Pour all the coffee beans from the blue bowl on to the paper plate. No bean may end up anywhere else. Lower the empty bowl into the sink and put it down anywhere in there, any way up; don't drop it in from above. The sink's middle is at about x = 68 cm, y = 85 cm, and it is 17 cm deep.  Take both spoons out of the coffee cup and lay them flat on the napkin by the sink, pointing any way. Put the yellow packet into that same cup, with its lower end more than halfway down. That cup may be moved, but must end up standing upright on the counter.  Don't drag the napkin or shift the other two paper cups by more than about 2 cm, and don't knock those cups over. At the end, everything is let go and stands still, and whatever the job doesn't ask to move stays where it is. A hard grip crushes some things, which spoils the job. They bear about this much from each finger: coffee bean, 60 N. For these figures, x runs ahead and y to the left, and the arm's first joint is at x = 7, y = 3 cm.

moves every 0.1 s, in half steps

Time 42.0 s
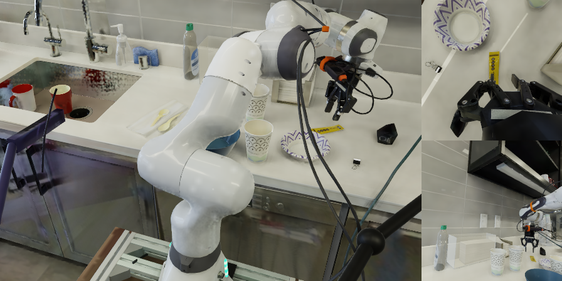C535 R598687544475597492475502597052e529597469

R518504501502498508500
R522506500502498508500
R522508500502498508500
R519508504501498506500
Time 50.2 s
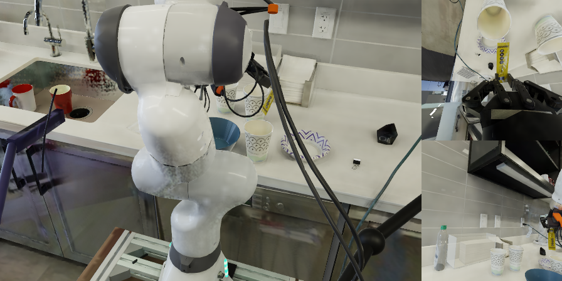C535 R543638511575564515479501598030e483556389

R496508458504504487490
R499504462504504487490
R501500463504504487490
R501498465504504487490
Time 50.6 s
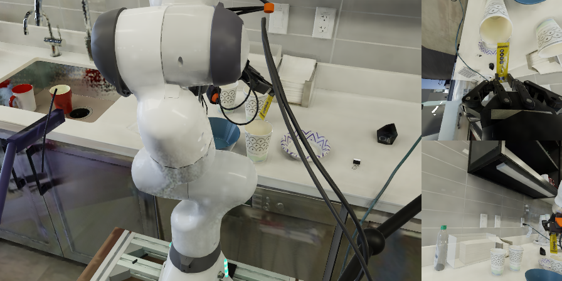C535 R540642509577561515480501598030e482556388

R501498465504502489490
R504496469502502489490
R508490470502502491490
R511488473502502491490
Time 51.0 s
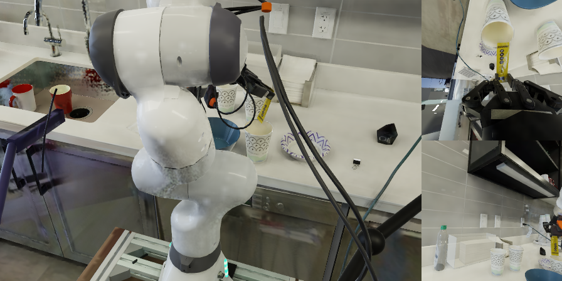C535 R539643508578560516480501598030e481556388

R514486475502502491490
R514484475502502491490
R514486475502504491490
R510488478503502493490
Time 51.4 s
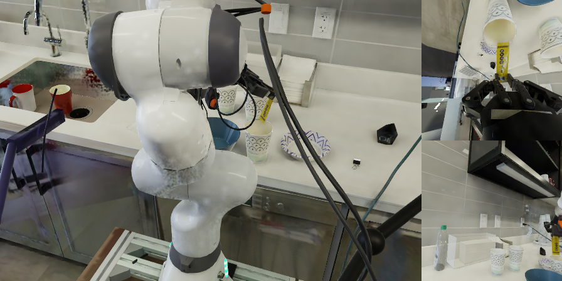C535 R540643507579559515480501598030e481557387

R505490485
R502494491
R501498496
hold
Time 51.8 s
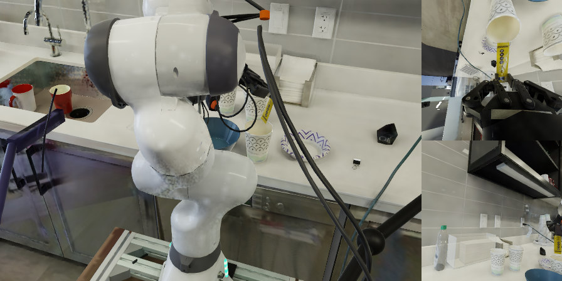C535 R541641504581557516481500598030e480558383

R501502504
R501502504
R501502506
R501502506
R499502506
R499502506
R499502506
R501502506
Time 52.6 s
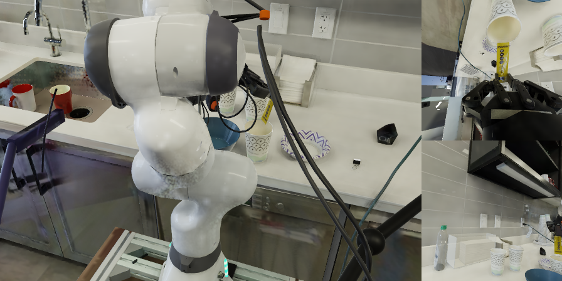C535 R541642504581557516481501598030e480558384

R501500506
R501498504
hold
hold
